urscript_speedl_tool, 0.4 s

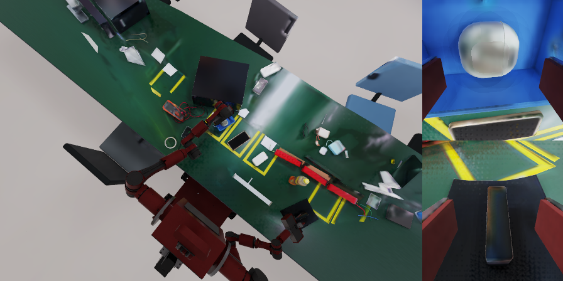R 617 1387 -282, 78 49 38, 43 0 -90, 56. L 104 1405 426, 19 98 -7, 83 -13 55, 69. Camera 1472, 0 98 19, 100 0 0

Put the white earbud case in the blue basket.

speedl(in_tool([0.000, 0.000, 0.000, 0.00, 0.00, 0.00]), a=5) # right
rq_move(103) # right
speedl(in_tool([-0.007, 0.007, -0.060, 0.00, 0.00, 0.00]), a=5) # left
rq_move(66) # left
